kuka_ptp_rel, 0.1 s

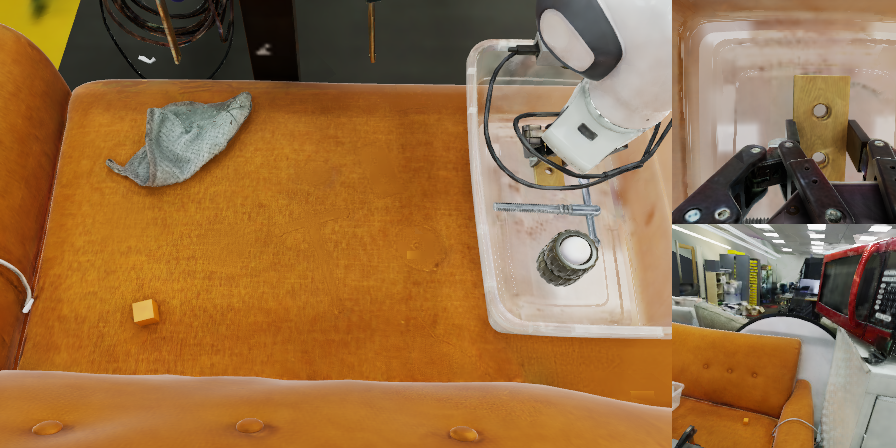R joints 39 82 9 -85 3 156 39, 334 415 35, -26 0 -97, 4 100 -1, 39. Camera 769 104 675, -45 0 -89, 0 100 0

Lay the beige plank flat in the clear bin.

PTP_REL {A1 0.00, A2 0.00, A3 0.00, A4 0.00, A5 0.00, A6 0.00, A7 -0.05}
GRIP(19.0)
